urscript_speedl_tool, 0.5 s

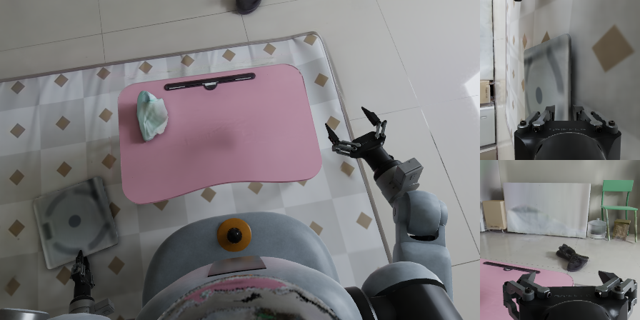R 260 820 383, -41 25 88, 90 -3 43, 102. L -531 1248 65, -31 50 81, 18 86 -47, 30. Camera 1015, 0 95 31, 100 0 0

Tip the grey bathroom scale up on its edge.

speedl(in_tool([0.000, 0.000, 0.000, 0.00, 0.00, 0.00]), a=5) # right
rq_move(0) # right
speedl(in_tool([0.000, -0.001, 0.007, 0.00, 0.00, 0.00]), a=5) # left
rq_move(180) # left
